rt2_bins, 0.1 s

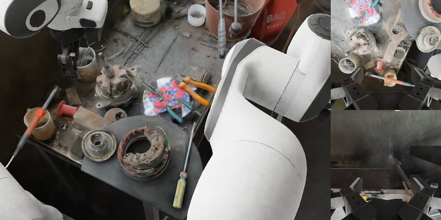R 455 -232 306, -1 0 -100, -100 0 1, 85. L 354 240 377, 0 0 -100, -94 -35 0, 85. Camera -29 -182 1102, 43 22 -88, 45 -89 0

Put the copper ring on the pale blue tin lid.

0 128 128 128 128 128 128 0 128 128 128 128 128 128 0
